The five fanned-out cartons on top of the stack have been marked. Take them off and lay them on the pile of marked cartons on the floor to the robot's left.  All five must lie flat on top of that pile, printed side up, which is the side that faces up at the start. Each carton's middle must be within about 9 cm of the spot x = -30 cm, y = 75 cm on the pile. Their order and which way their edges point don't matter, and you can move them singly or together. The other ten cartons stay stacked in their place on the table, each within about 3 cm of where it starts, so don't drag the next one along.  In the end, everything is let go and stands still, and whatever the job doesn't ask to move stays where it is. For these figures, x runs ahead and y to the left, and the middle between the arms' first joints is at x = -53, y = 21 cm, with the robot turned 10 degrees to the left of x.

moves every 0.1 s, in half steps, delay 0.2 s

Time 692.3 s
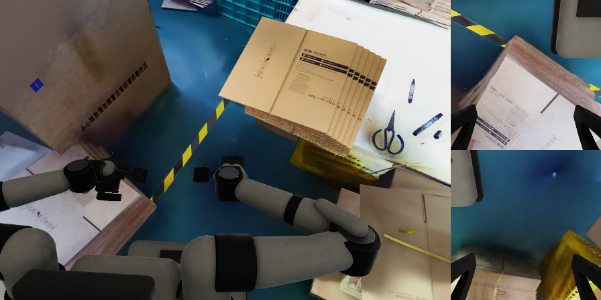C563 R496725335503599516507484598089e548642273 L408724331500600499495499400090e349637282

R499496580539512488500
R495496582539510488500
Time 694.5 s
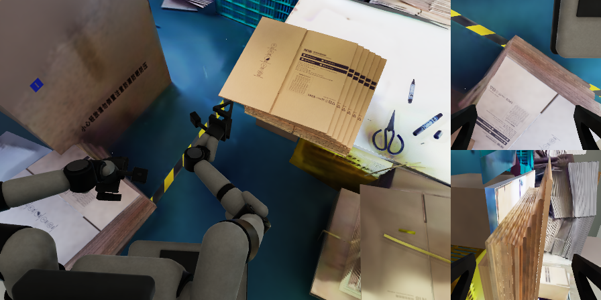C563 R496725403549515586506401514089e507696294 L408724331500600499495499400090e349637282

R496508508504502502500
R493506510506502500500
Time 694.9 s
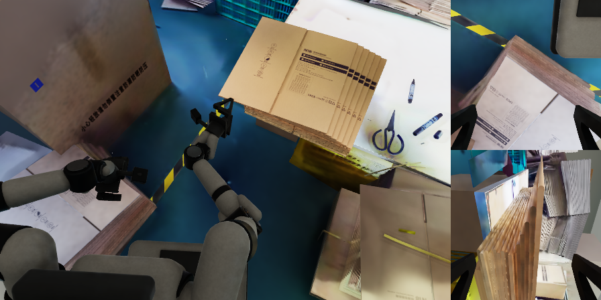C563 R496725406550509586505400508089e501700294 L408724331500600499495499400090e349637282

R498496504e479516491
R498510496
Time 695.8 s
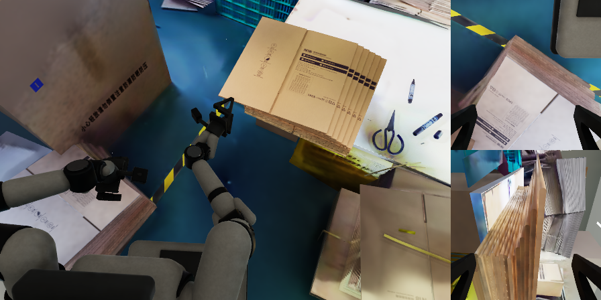C563 R497725406551507586503400506089e498702293 L408724331500600499495499400090e349637282

R524494533504512496477
R526488539506508496487e452482529
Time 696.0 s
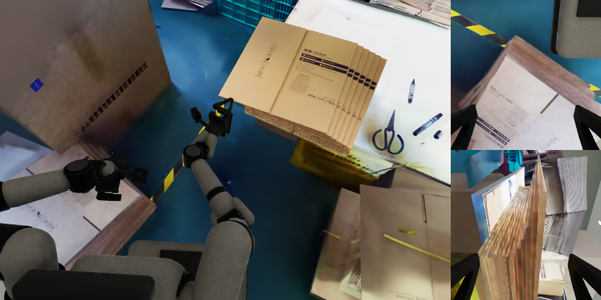C563 R498726408554508584505400506071e495701295 L408724331500600499495499400090e349637282

R514484531506504498492e457490519
R505494522
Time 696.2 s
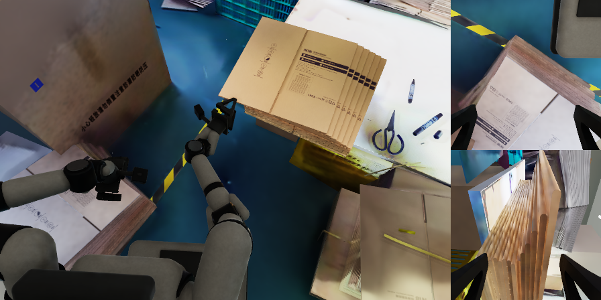C563 R502725412557506582503400505057e491699298 L408724331500600499495499400090e349637282

R503506520
R515500519
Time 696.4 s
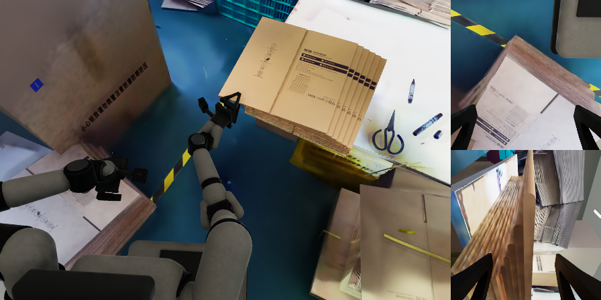C563 R502724414557505582504400504057e488698300 L408724331500600499495499400090e349637282

R513486519e479488513
R505488516e476494507
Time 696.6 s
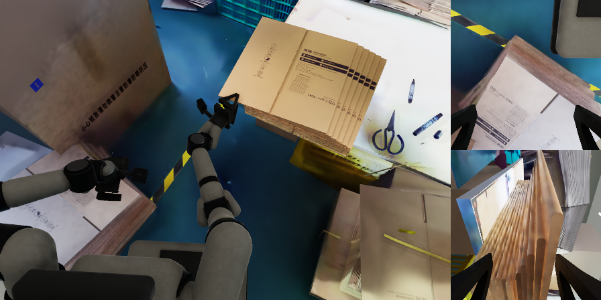C563 R504726415558506581504400505057e487696301 L408724331500600499495499400090e349637282

R497498512
R500508508
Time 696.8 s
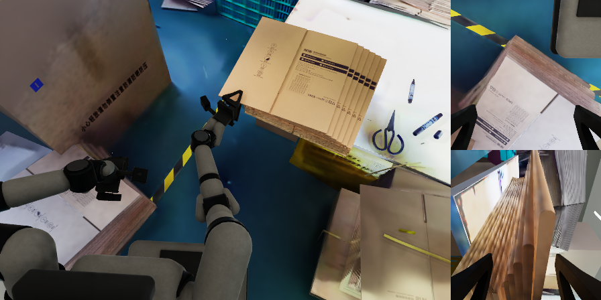C563 R506722418559503581503400502057e485695302 L408724331500600499495499400090e349637282

R507500510
R509488512
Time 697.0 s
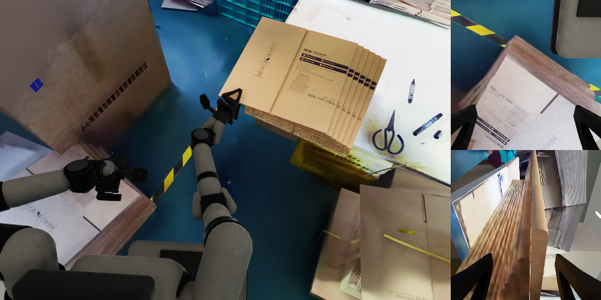C563 R505725418557507582505400505057e484694303 L408724331500600499495499400090e349637282

R501486510e482490507
R496490506502498498460e482500501
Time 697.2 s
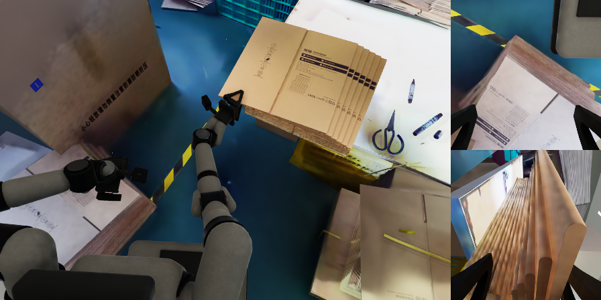C563 R507725419558506581504400505057e483692305 L408724331500600499495499400090e349637282

R498502500500500500460
R498510498500500500460
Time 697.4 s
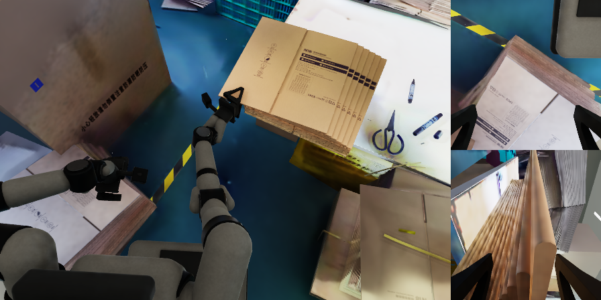C563 R507722420558504581502400503044e482692305 L408724331500600499495499400090e349637282

R496498502502498498472
R494496502500498500473
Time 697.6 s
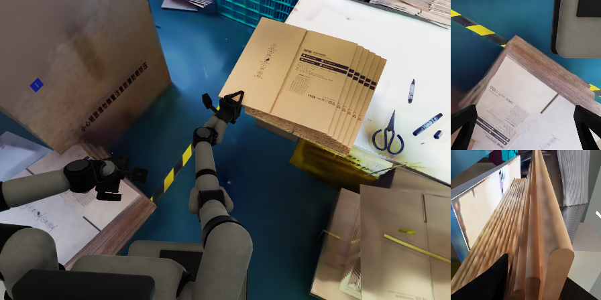C563 R507724419558505581503400504028e482692305 L408724331500600499495499400090e349637282

R500500500500500500473
hold
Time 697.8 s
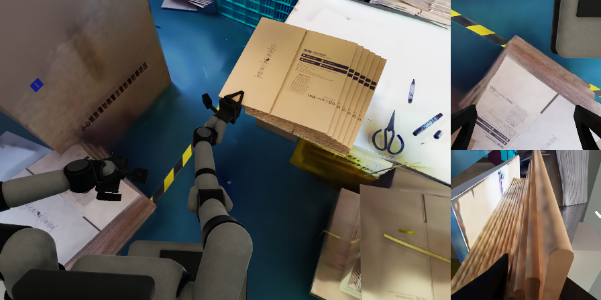C563 R507724419558505582503400504028e481692305 L408724331500600499495499400090e349637282

hold
hold
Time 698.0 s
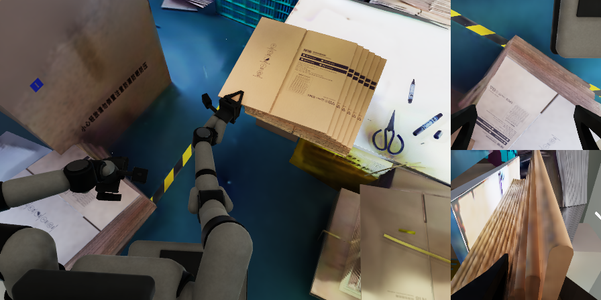C563 R507724419558505582503400504028e482692305 L408724331500600499495499400090e349637282

hold
hold
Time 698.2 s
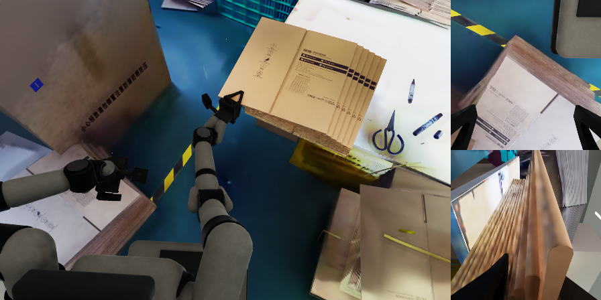C563 R507724419558505582503400504028e481692305 L408724331500600499495499400090e349637282

R498486498504500496490 L503500510498494494500
R496476498510500491490 L505500518495490490500
R487464483513500487490 L506500534495482482500
R472456474515500485490 L508504538491476477500
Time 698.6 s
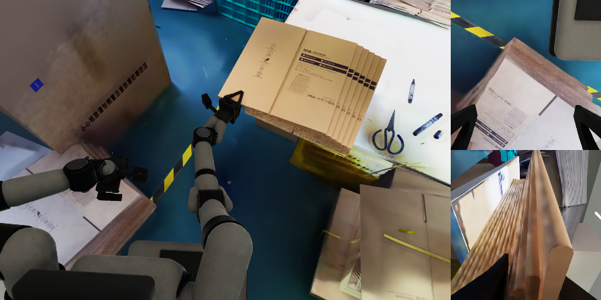C563 R506724419558503582501400503028e481693304 L408723332504600498498498400090e349638282

R461468456511500487490 L506506536491476477500e503504510
R459472448507500490490 L506508530491478479500e505500510
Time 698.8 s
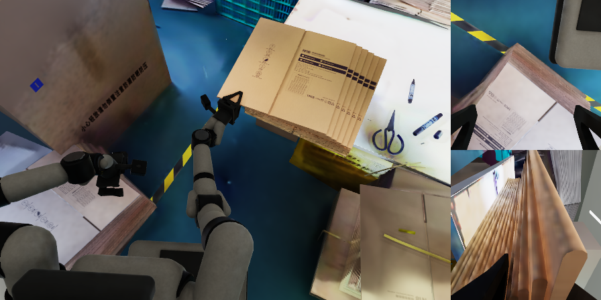C563 R503722416558500582500400500028e480698300 L409723336512599496506495400090e349639283

R467474452508502492490 L510500525495484482500
R469480452506502492490 L512496531497484482494
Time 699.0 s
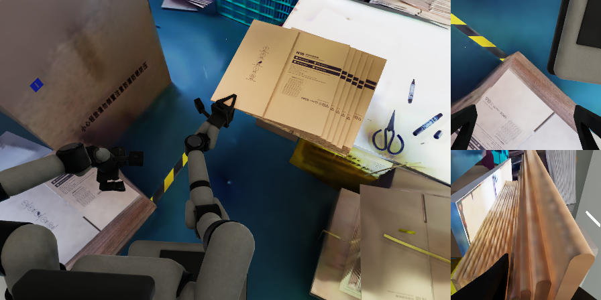C563 R498721411557498582499400499028e479703294 L409724338519598493515490402090e349640283

R465478448506502494490 L512498533495482480494
R463476450506502494490 L508504528493482482500
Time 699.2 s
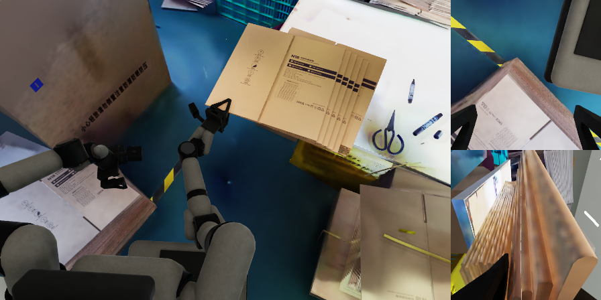C563 R494722407558498582498400499028e478707289 L410723342525597494519489402087e349640284

R465480454506502494490 L510504527493484482500
R472480460506502494490 L512502527495484482500
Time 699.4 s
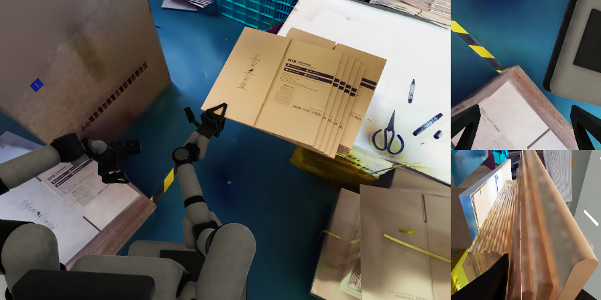C563 R489721402558498582498400499028e478710285 L411723345532595493525485404083e349642285

R474480463506502494490 L510502525495486484500
R482482473506500494490 L507502516495490488500
